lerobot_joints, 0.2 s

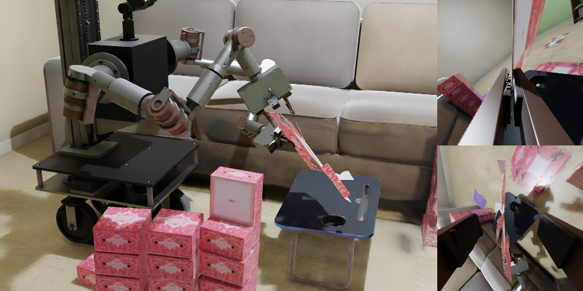R joints -14 61 57 -88 53 107 109, 600 -221 675, 49 22 -84, -73 -41 -54, 64. L joints 10 63 45 -99 39 73 -106, 572 116 469, 86 -50 -5, -44 -70 -55, 3. Camera 944 -1739 1142, -32 88 -34, 94 34 0
{"right_j1.pos": -13.9, "right_j2.pos": 61.0, "right_j3.pos": 56.5, "right_j4.pos": -88.5, "right_j5.pos": 53.5, "right_j6.pos": 107.1, "right_j7.pos": 108.8, "right_grip.pos": 89, "left_j1.pos": 10.1, "left_j2.pos": 62.6, "left_j3.pos": 44.8, "left_j4.pos": -99.2, "left_j5.pos": 38.6, "left_j6.pos": 72.9, "left_j7.pos": -105.7, "left_grip.pos": 4}

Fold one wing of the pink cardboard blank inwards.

{"right_j1.pos": -13.8, "right_j2.pos": 61.6, "right_j3.pos": 56.5, "right_j4.pos": -87.8, "right_j5.pos": 52.7, "right_j6.pos": 107.0, "right_j7.pos": 109.4, "right_grip.pos": 88, "left_j1.pos": 10.1, "left_j2.pos": 62.1, "left_j3.pos": 44.7, "left_j4.pos": -99.1, "left_j5.pos": 39.6, "left_j6.pos": 72.2, "left_j7.pos": -107.0, "left_grip.pos": 0}
